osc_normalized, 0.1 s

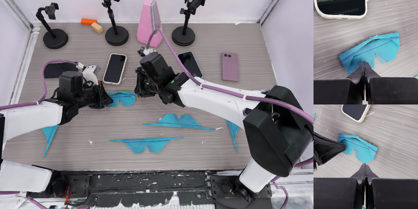R 330 52 90, 47 55 -69, 35 -84 -43, 0. L 319 167 23, 57 -46 -68, -21 -88 42, 0. Camera 15 -13 709, 38 -1 -92, 0 -100 1

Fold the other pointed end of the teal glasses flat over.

[0.000, 0.000, 0.000, 0.000, 0.000, 0.000, 1.00, -0.007, 0.002, -0.008, 0.006, 0.009, 0.000, 1.00]
